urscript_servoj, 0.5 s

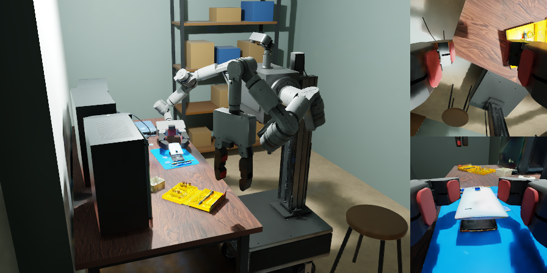R joints -28 50 -31 -29 23 -93 47, 421 -257 64, 14 98 -16, 99 -15 -1, 54. L joints -160 -55 129 -105 -82 131 -85, 379 458 174, -1 -1 -100, 39 -92 1, 106. Camera 935 1680 852, -32 -88 -34, -94 34 0
servoj([-0.4974, 0.8674, -0.5492, -0.4997, 0.4088, -1.6148, 0.8231]) # right
rq_move(126) # right
servoj([-2.7927, -0.9630, 2.2593, -1.8280, -1.4245, 2.2813, -1.4846]) # left
rq_move(0) # left

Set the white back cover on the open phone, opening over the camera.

servoj([-0.5090, 0.9248, -0.5357, -0.4025, 0.3903, -1.6731, 0.8515]) # right
rq_move(151) # right
rq_move(1) # left
